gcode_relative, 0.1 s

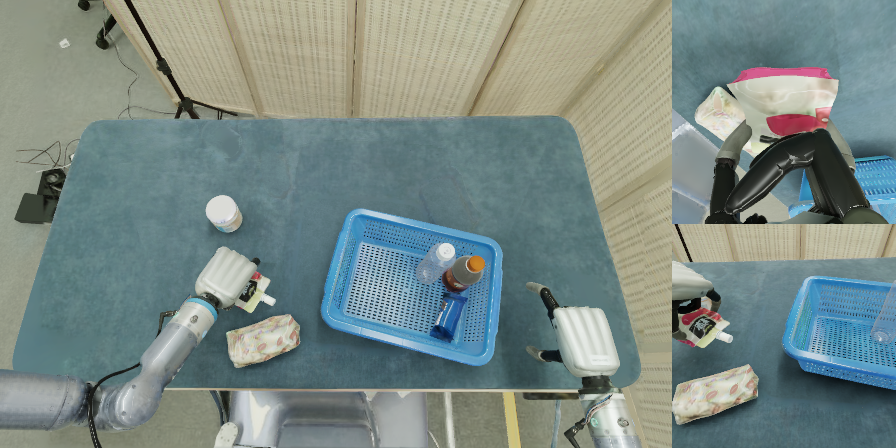R 336 -390 149, 30 58 -76, 92 3 39, 103, tips -41 70 135, -47 164 138, -44 86 82, -52 85 64, -65 83 51. L 391 182 99, -12 -23 -97, 91 -41 -1, 66, tips 29 83 126, 51 141 143, 48 82 96, 54 78 73, 64 80 57. Camera 238 -27 846, 37 2 -93, 3 -100 0

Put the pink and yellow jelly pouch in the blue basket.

T2 G91 G1 X1.5 Y-25.7 Z11.0 A-0.2 B0.1 C-0.4 S20.6
